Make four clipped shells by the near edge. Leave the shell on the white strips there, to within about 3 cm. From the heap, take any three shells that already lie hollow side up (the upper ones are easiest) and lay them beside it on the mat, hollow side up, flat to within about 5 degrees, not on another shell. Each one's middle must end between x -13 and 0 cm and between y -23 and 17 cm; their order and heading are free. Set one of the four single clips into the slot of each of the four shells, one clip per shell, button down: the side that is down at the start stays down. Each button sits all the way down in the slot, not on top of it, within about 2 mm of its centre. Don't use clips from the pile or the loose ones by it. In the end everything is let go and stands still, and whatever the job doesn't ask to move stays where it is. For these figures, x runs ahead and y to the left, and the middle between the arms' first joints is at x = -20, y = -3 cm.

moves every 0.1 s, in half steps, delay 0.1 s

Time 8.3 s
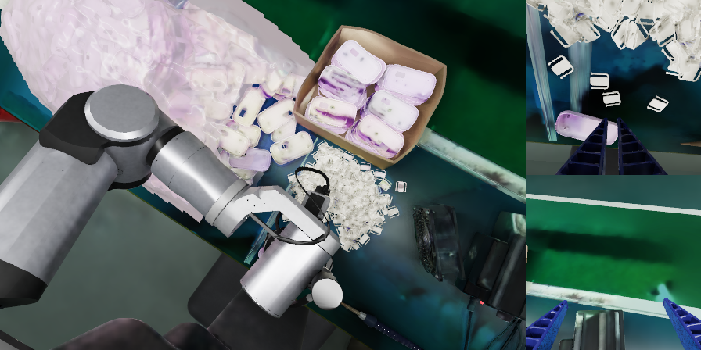C579 R591628218530557576593498464104e546602108 L478680207494599489590500457013e434601258

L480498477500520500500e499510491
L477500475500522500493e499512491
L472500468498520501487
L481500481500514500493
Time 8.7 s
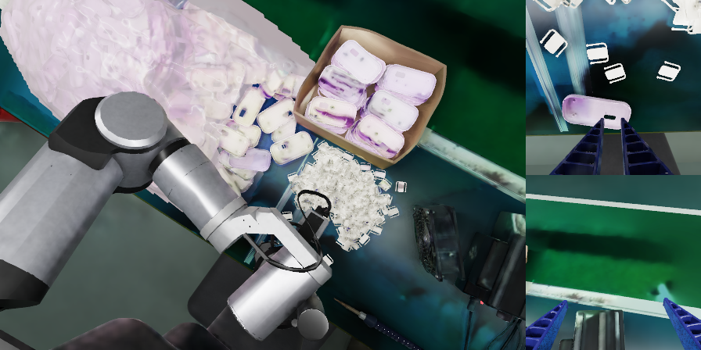C579 R591628218530557576593498464104e546602108 L475680202493599490584500446017e435602256

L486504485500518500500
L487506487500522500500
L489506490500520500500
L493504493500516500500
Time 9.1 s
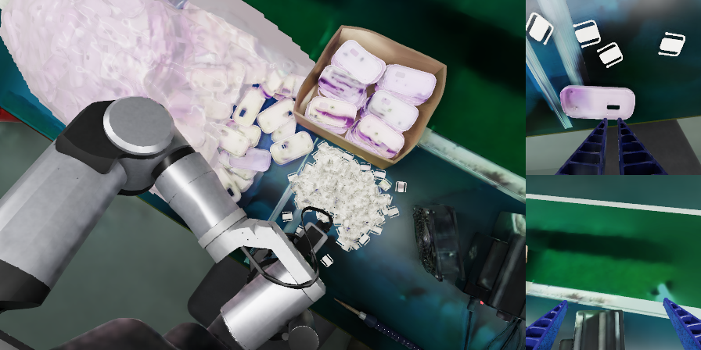C579 R591628218530557576593498464104e546602108 L471681199491599490576500435013e436603255

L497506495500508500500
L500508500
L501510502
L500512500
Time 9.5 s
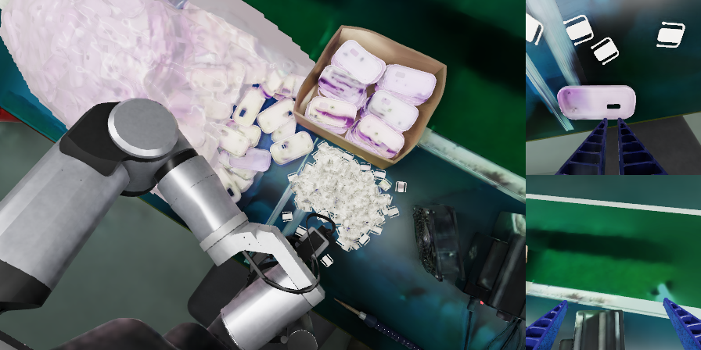C579 R591628218530557576593498464104e546602108 L471683198491599491572500431013e437603255

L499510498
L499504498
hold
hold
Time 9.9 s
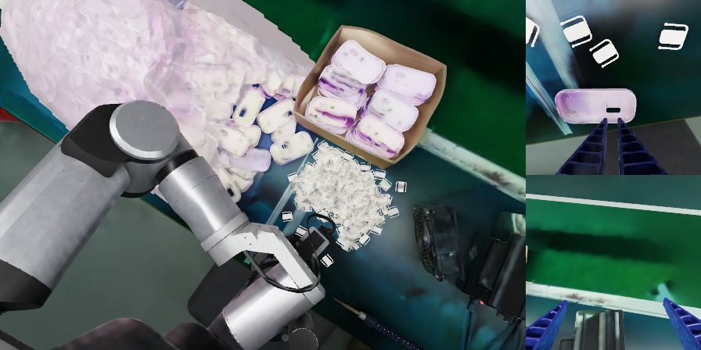C579 R591628218530557576593498464104e546602108 L471684198491599491572500431013e436604254

hold
L507500507500486500518
L514500517500470500518
L526498533502464499510
L531498537502468499500
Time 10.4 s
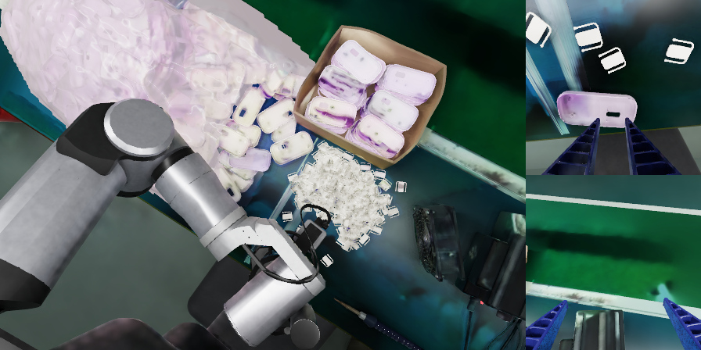C579 R591628218530557576593498464104e546602108 L472684200492599490581500441030e435604255

L522500526499480498500
L518500521500482500500
L518500521498482501500
L518500521500484500500
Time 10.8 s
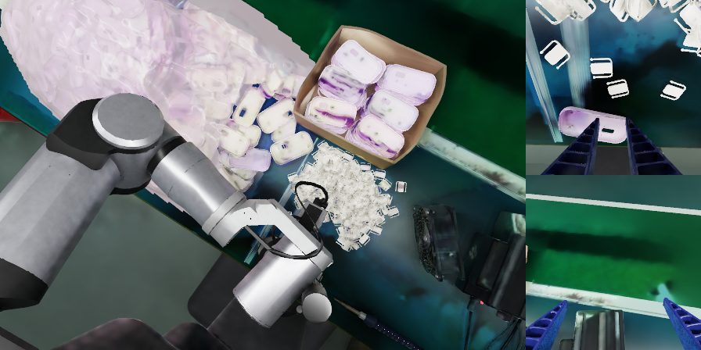C579 R591628218530557576593498464104e546602108 L477684206494599489589500455031e433603256

L512500519500486500500
L510500515500490500500e491506496
L506500510500492500500e492506495
L506500506500490500500
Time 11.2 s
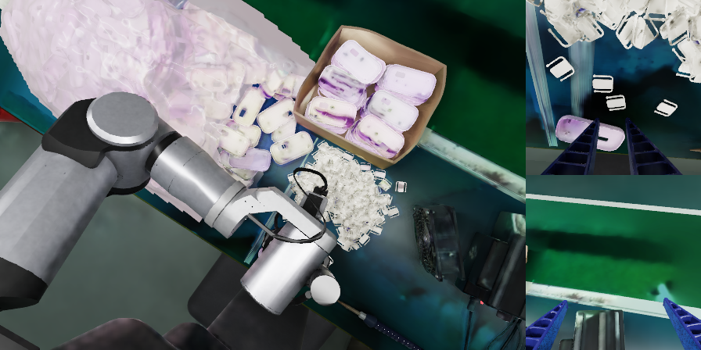C579 R591628218530557576593498464104e546602108 L480684209495599488593500463031e431604256

L507500507500488500500
L509500511500486500500
L509500511500486500500
L509500511500486500500
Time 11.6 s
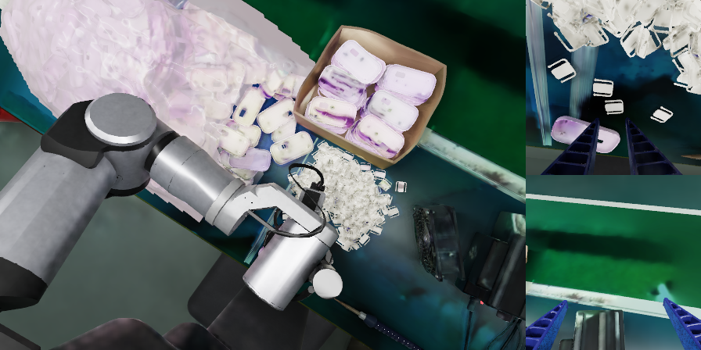C579 R591628218530557576593498464104e546602108 L481684210496599488596500472031e431604256

L505500508500490500500
L502500506
hold
hold
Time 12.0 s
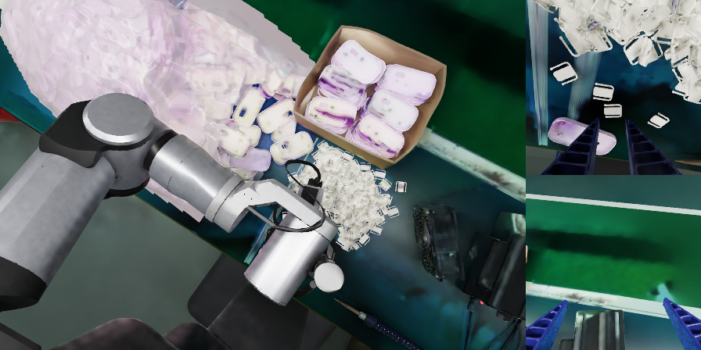C579 R591628218530557576593498464104e546602108 L482684211496599487597500476031e430604256

hold
L501504502
L501508502
L501510502
L500508500
L499508498
